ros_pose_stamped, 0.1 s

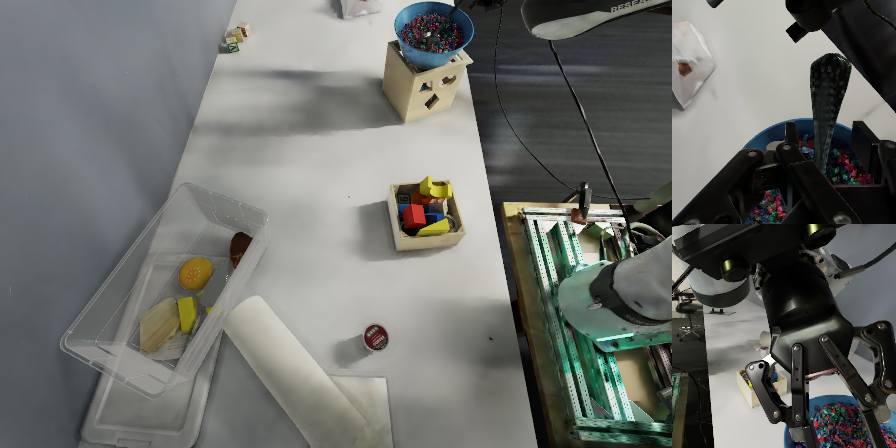R 568 303 251, 69 -3 -72, -45 -80 -40, 45. Camera -180 526 627, 45 5 -89, 6 -100 -2
pose: {position: {x: 0.5676, y: 0.3029, z: 0.2506}, orientation: {x: -0.878, y: 0.299, z: -0.359, w: 0.105}}
gripper: {position: 0.0450}

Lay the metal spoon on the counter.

pose: {position: {x: 0.5698, y: 0.3046, z: 0.2488}, orientation: {x: -0.874, y: 0.311, z: -0.358, w: 0.110}}
gripper: {position: 0.0447}
